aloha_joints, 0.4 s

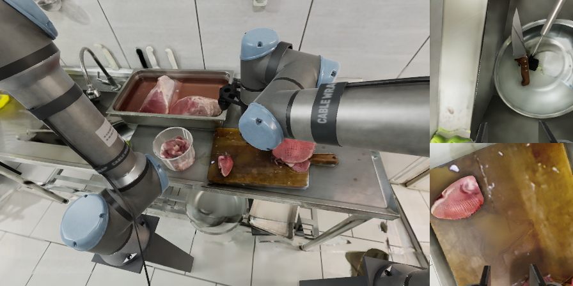R joints -26 -100 -106 -64 90 -10, 348 30 403, 0 -1 -100, 96 -27 0, 40. L joints -30 -104 -96 -82 88 319, 380 765 424, -7 -19 -98, 98 19 -10, 51. Camera -51 21 919, 56 19 -81, 20 -98 -10
[-0.519, -1.819, -1.670, -1.424, 1.533, 5.563, 0.58, -0.448, -1.751, -1.854, -1.116, 1.574, -0.179, 0.45]

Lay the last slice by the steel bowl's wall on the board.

[-0.519, -1.819, -1.670, -1.424, 1.533, 5.563, 0.59, -0.510, -1.698, -1.841, -1.178, 1.574, -0.241, 0.46]
